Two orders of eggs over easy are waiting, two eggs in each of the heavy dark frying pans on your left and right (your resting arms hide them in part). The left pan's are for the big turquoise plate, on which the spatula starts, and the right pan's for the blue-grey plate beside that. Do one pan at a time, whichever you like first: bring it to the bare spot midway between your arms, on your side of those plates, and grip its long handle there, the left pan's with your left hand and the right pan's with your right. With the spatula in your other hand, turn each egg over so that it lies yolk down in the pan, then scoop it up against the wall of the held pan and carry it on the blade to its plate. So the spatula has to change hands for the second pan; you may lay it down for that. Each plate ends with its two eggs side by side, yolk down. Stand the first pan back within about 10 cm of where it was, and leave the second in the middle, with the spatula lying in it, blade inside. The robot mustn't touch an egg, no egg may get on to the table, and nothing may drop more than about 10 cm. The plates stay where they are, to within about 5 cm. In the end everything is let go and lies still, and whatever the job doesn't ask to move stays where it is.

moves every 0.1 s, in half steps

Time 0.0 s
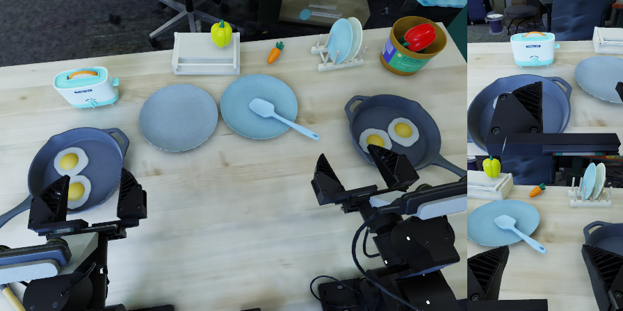C565 R553629315482512598598500518094 L436622302489503599599505511095

R493510515490488495493 L476510498490510503500
R485520531483478490493 L452522494479520506500
R478518544479468486489 L439528490471532507492
R461478549491456485493 L476506496475558510492
R452434558507448487489 L505468509488578517492
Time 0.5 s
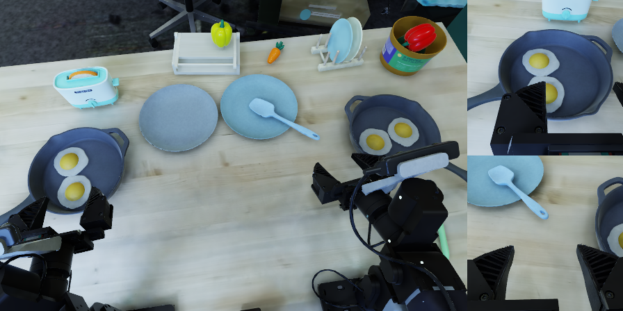C565 R553646318474542587596503527079 L417637298488532594599498514087

R452424566513448485492 L503448512497580528500
R456440564509448485489 L487456509499576532494
R458460560503448484493 L478480500493568528500
R463472557499450484490 L475502492486562519494
R465484553494450483493 L475514486481556512500
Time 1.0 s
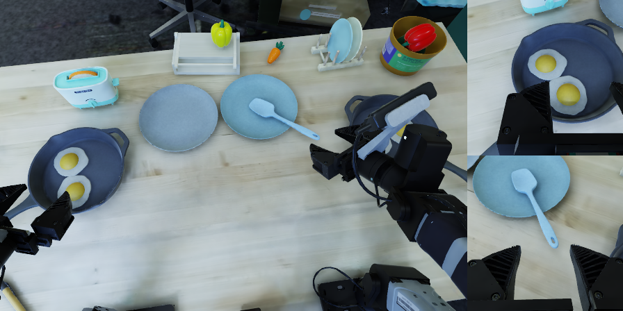C565 R547643330456551574586500552061 L405636299517545588597509477078

R466500545486452483489 L476514482479554510493
R466510539479452484492 L474518477477550506495
R465518533477454486489 L472526473472544501494
R465522529473454485493 L471530469466542499500
R467516507481464492500 L495518471474530494500
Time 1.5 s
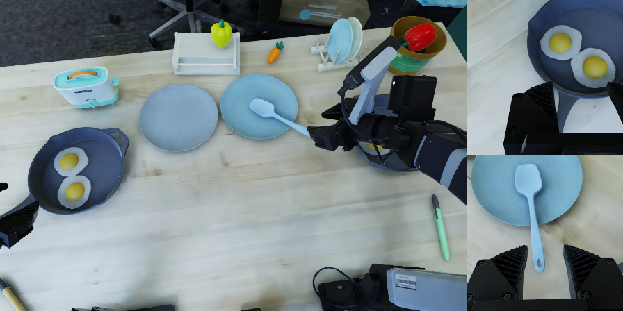C565 R544647342448566555572499569046 L391641298533560573586514450069

R471508491486472497500 L497516472475528492500
R478502476492482501500 L501516470475524488500
R480496482496486504500 L488516475473522487500
R481490490497488506500 L504510478479516486500
R480488494499490506500 L514506477481514484491
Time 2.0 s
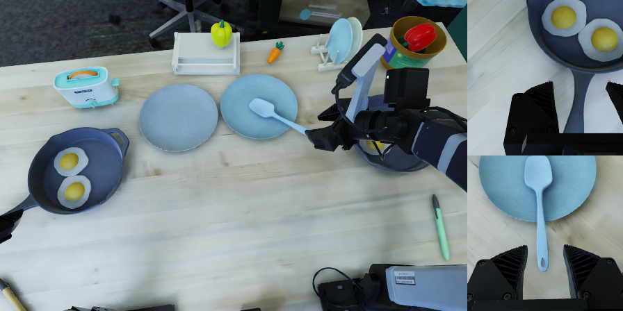C565 R543648340446569548567501574046 L384645295538570560578511438067

R484488497499492506500 L516504479482514482491
R488494497500494504500 L510504483484512482500
R494498497 L512506483484512482500
L518504482486510481500
L518502484486510481500
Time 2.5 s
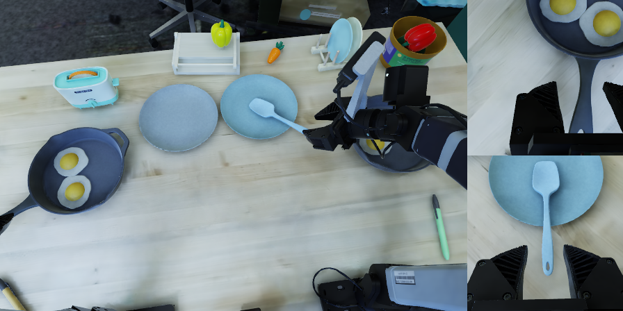C565 R541647339442568546564503577046 L379647294539575553574509433061

L519500486486510481500
L521500486486508481500
L527498486488506481500
L533496489492504479500
L537496491492504479500
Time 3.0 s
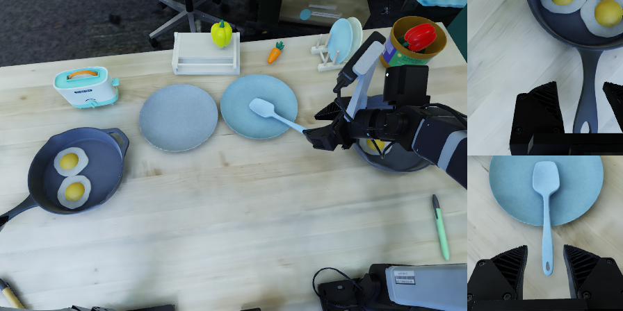C565 R541647340442568546564503577046 L377648293540577549572507431061

L535494493494504479500
L535494493494502479500
L535494493494502479500
L533494493496502480500
L529492493496502484500
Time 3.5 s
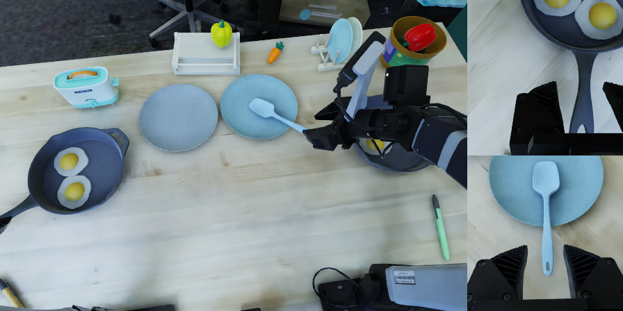C565 R541647340442568546564503577046 L379648293544576547571503430061

L523492494497500486500
L516492496499500490500
L510494499
L506496501
hold
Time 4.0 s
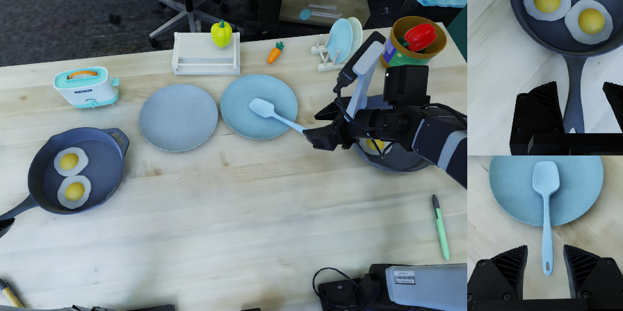C565 R541647340442568546564503577046 L381647291548575546571498429061

hold
L500498504
L498498504
L498498504
hold
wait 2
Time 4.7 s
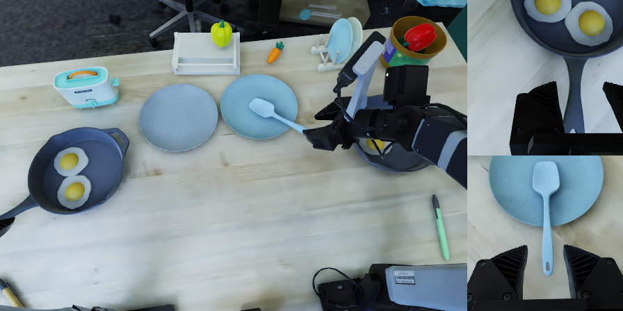C565 R541647340442568546564503577046 L381647292548574546571498430061

hold
R493524507 L505524507500502502500
R489544513 L511544511500504502500
R489550513 L513552513
R493552507502504500500 L511558513500504502500
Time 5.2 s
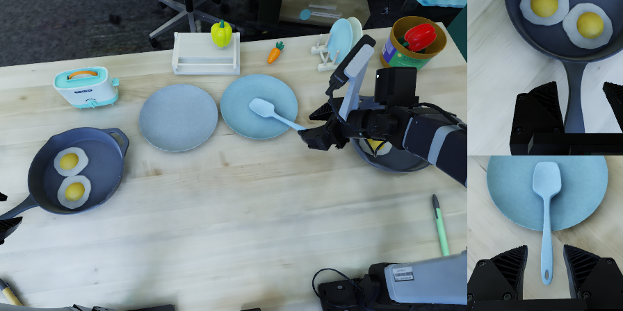C565 R539652341441567545563503578046 L384651293550574545569497428061

R498548504 L503554510
R498544504 L499550508501502506500
R500540504 L499544508
R500530500 L497536508
R502528496 L497532506
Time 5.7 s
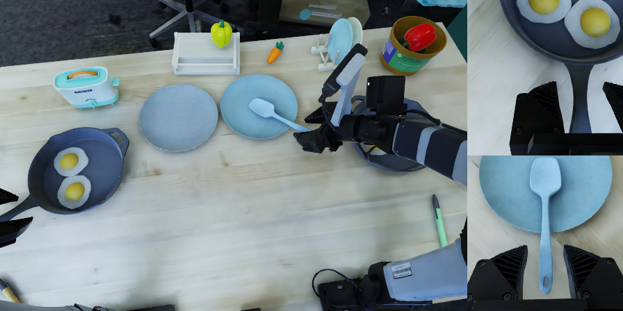C565 R537657343441566546563501578046 L384656294550574545568498427061

R505530492 L498532504
R505534490 L498534502
R505538488496504500500 L500536500
R505534488 L500534500
R505528490 L500528500
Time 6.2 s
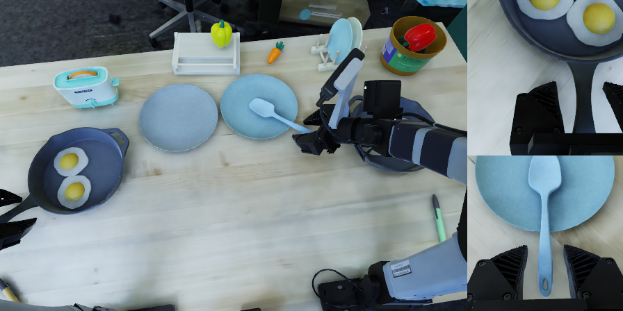C565 R537660343441566547563501578046 L384660294550574545568498427061

R505522490 L498522502
R505518488 L498518502
R505518488 L500518500
R505518486496504500500 L500516500
R505516488496504500500 L500516500
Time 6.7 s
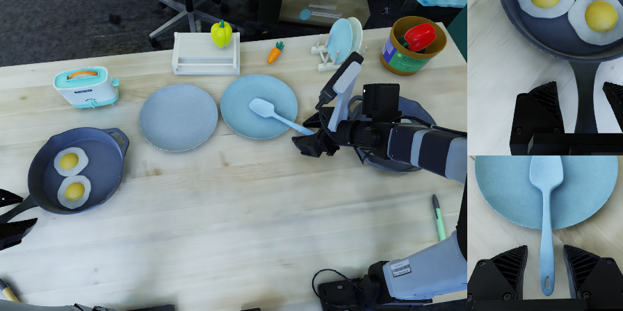C565 R537662342442567546563502578046 L384661294550574545568499427061

R505508494 L500514500
R504502500 L500510500
L500506500
hold
hold
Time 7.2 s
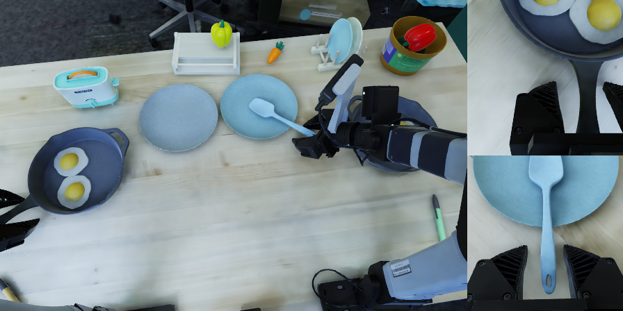C565 R538662342442567547564502577046 L384662294549575545568500427061

hold
hold
R500500500500500500460 L502500498500500498460
R500500500500500500460 L502500498500500498460
R500500500500500500475 L500498500500502500460
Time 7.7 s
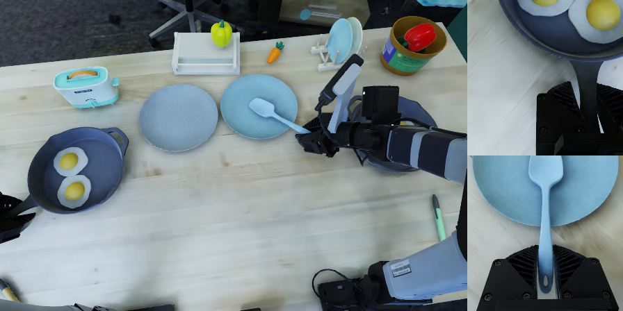C565 R538662342442567547564502577016 L384662294549575545568499427023

R500500498500500500484 L500498500500500500478
R500500500500500500484 L498500500500500500479
R500500500500500500484 L498500500500500500479
L498498502500500500479
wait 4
R500470498 L506484499496500504490
R500440498 L513470495491500507490
R500430498 L515466493491498509490
R498404498 L532456485489498511490
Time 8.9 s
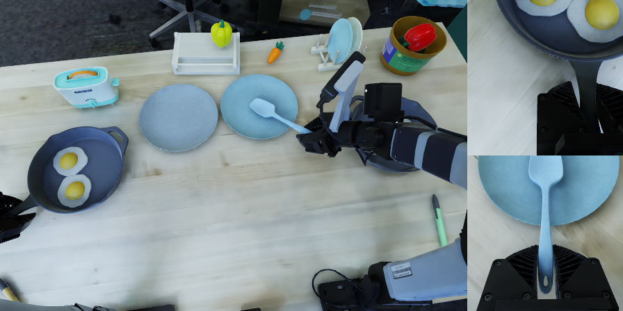C565 R538659341443568546564503576016 L385662294548576544568499427022

R496388498502498498490 L546446476489498513490
R496408496 L544446476491500513490
R494420477498498496490 L559450465493502509490
R490438455493496493490 L573458455495504508490
R489446451493496493490 L575464453497506506490
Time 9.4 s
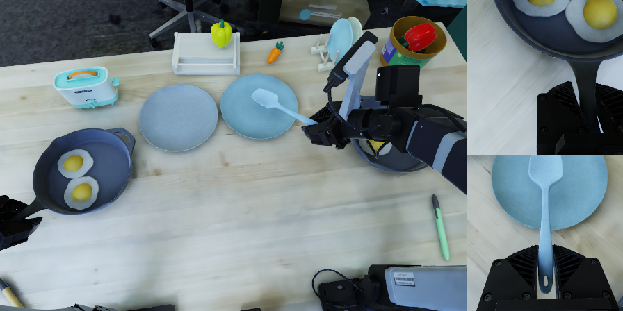C565 R538647338444570545565503576016 L393659290543580542572498430022

R485440444495494491490 L581464447498506504490
R483438440495494487490 L583462447500506504490
R485444446497494488490 L575464453502506504490
R485442440495494487490 L581462453502508504490
R488446435493494487490 L588464456504508502490
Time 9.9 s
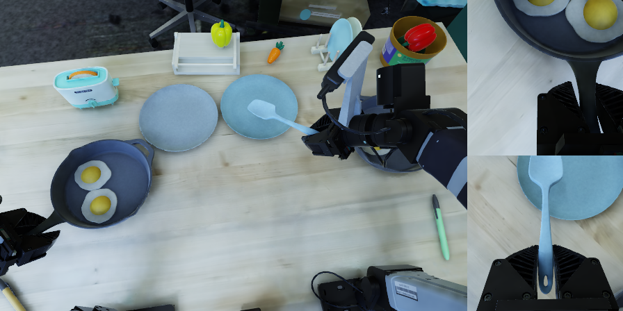C565 R535641328448575540562502578016 L405657283542581540572498430022

R489452443495494487490 L580466463504508500490
R488452437495494487490 L589466470504510500490
R486454432493496485490 L596466479504514498490
R489460443495496489490 L588468484504512498490
R490460439495498487490 L599470489505516494490
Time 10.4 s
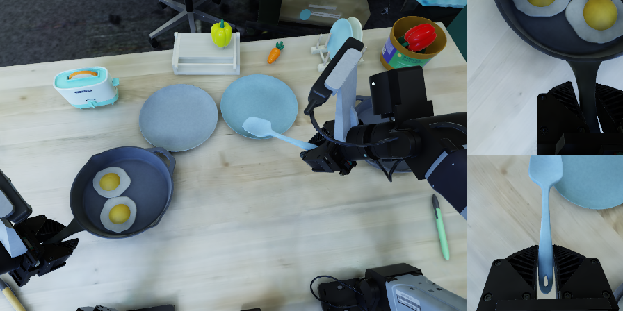C565 R532636317452581534559501581016 L416655279541583539569500427022

R490464433493498487490 L607470492505516492490
R491466445495498489490 L591472492505512492490
R491466441495498487490 L601472495505514492490
R494470437495500486490 L605472498505512490490
R493472445497500490490 L589472498505510492490
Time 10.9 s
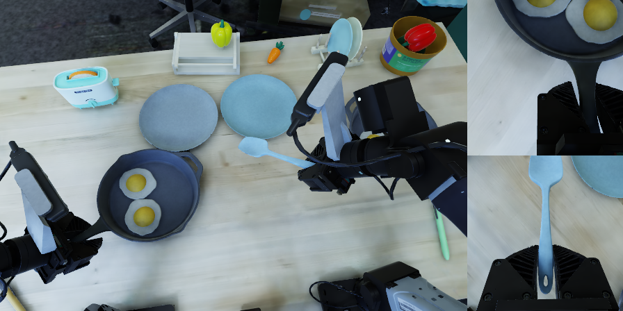C565 R529635305457586528556501583016 L430654278543584534562500422022

R495474441497500490490 L594474503505510490490
R496478439495502487490 L596474507505508490490
R495482447495500487490 L584476508507506491490
R495482441493500487490 L587476512509508491490
R498482440495502486490 L588476522509506491490
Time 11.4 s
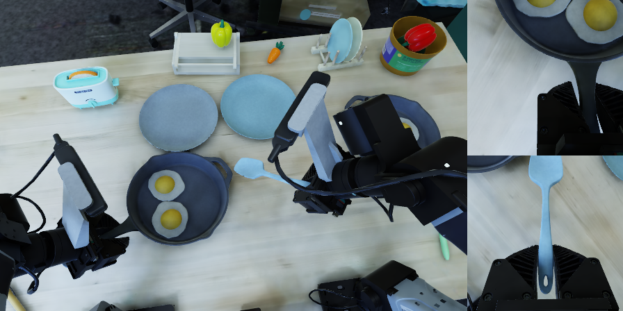C565 R526635296462590523554501584016 L443653278546584529557497418022

R497478447497502490490 L574476527513506491490
R505474468501504494490 L575484533513506491490
R513474491502508496490 L573490541513504491490
R510474499504506498490 L562488548517502494490
R508474501506504501490 L558490548519502494490
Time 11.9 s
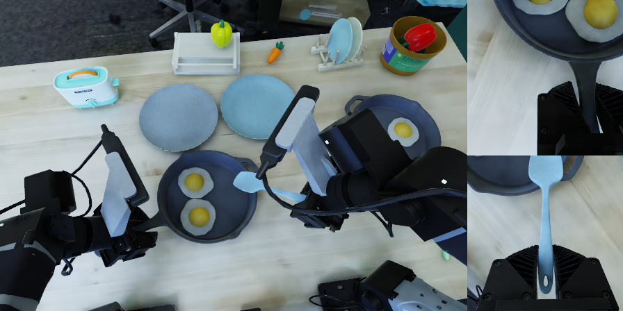C565 R525636290467592519553501585016 L458655281549585521549493413021

R506474501506504501490 L548492547519500494490
R506474501506502501490 L546492548521500494490
R504476500 L534488547521500494490
R502486500 L528486547521500494490
R502496498 L526484547521500494490
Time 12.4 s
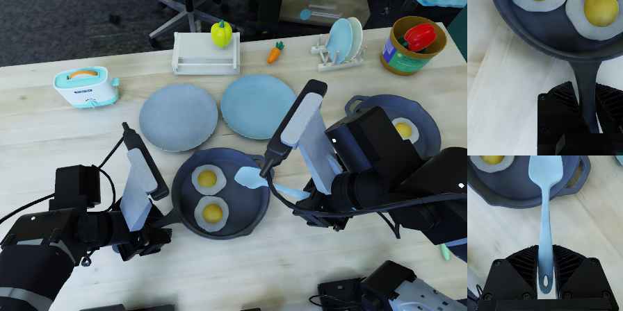C565 R526632290467592522554499584016 L464657283549585519548492413021

L526484545523500494490
L526482545523500494490
L524482544523502494490
L524480544523502494490
L526480545523502492490
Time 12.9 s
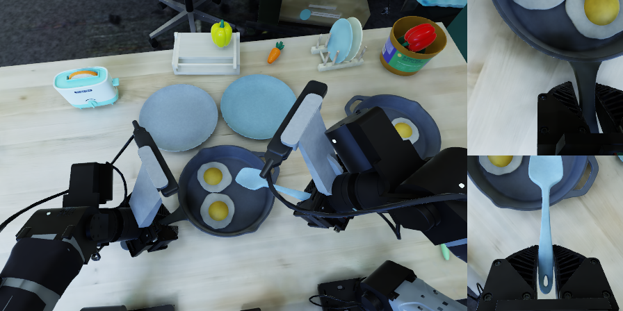C565 R526633290467592522554499584016 L467659284549585519548492412021

L522478542523502492490
L518476542523502492490
L516472540523502492490
L515472538523502492490
L515470538523502492490
L515470538523502492490
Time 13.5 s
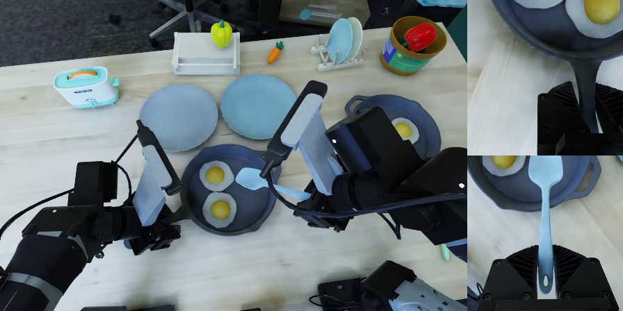C565 R526633290467592522554499584016 L468660285549585518547492412021

L513472537523502492490
L513472537523502492490
L511472535523502492490
L511472535521502494490
L511472533519502494490
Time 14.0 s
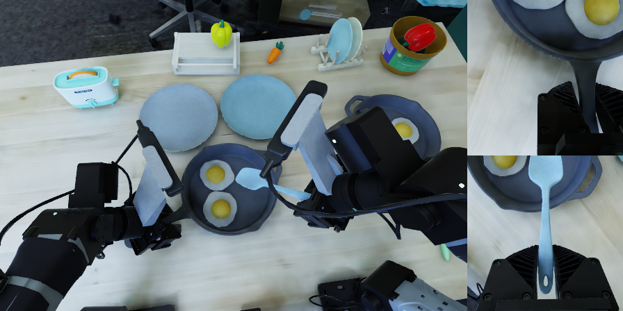C565 R526633290467592522554499584016 L468660285549585520547494412021

L509474531517502494490
L507478529515502493490
L506482525513502495490
L504484518510502497490
L503488514508502499490
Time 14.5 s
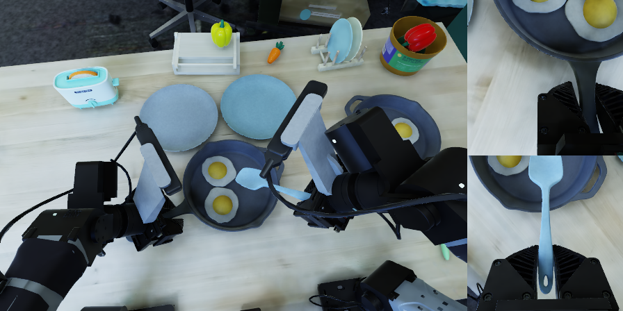C565 R526633290467592522554499584016 L470658288551582524547497412021

L501490510
L499494508
L499494506
L500494504
L500496504
L500496504
L500496504
L500496504
L500496504
L500496504
L500496504
L500496504
hold
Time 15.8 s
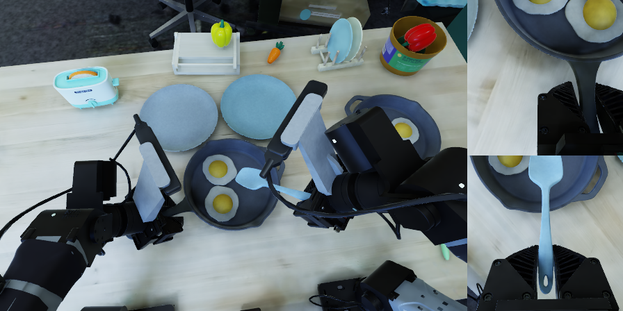C565 R526632290467592522554499584016 L470657289552582526546498411021

hold
hold
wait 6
R502526502 L498510500498498498490
R502548504 L498516500501498494490
R504556502 L498518500501498492490
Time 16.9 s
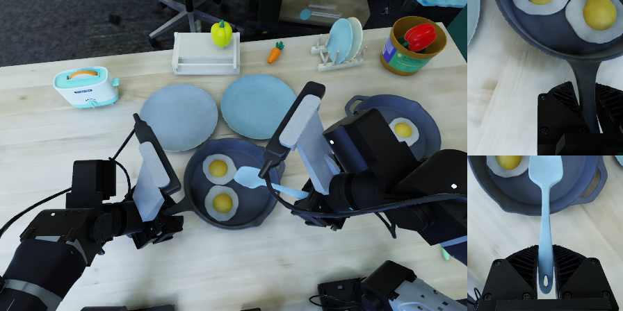C565 R525635290467592523554499584016 L470657289552581526546499411021

R508560501 L500522500499500490490
R506548505 L504526498499500488490
R504544504 L509528495497502488490
R506540503 L511528491497502488490
R506534503 L511526487495502487490
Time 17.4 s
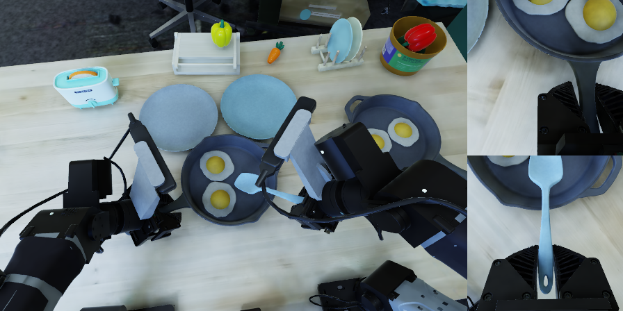C565 R526643291467592522554499584016 L468658291553580529547501412021

R506528501 L511526487495502487490
R506526499 L511528485495502487490
R507528495 L511530487495502486490
R507532493 L511532487495502486490
R507532493 L511532487496502484490
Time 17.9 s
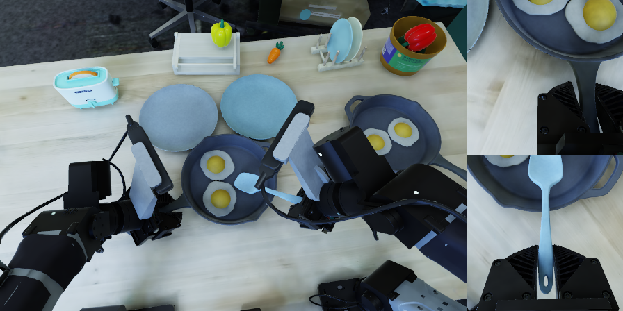C565 R525646292467591523554498584016 L469659292555578529547499412021

R507526493 L511528485495502487490
R507520495 L510524483495502489490
R507516493 L512522483497502492490
R509518491 L510522483495502491490
R509518491 L510522481495502491490
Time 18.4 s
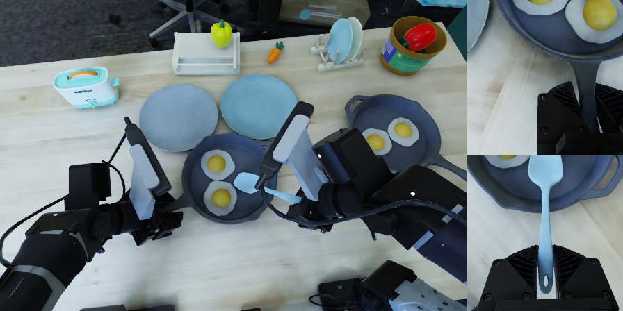C565 R525647292467591524554498584016 L469661292557576530548499412021

R509518489 L510518481495502491490
R507514491 L508514483494504495490
R503506494 L507510485494504497490
R500502496 L505508484494504499490
R500500496 L503508486
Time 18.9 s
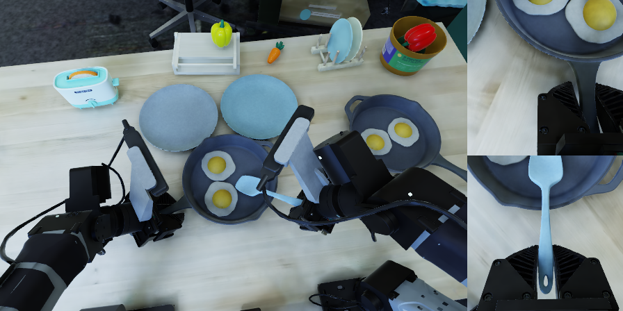C565 R526649291467592522554499584016 L469662292559575530548497412021

L503506486
L503506486
L503506488
L501506488
L501506490
L501506490
L501506490
L501506490
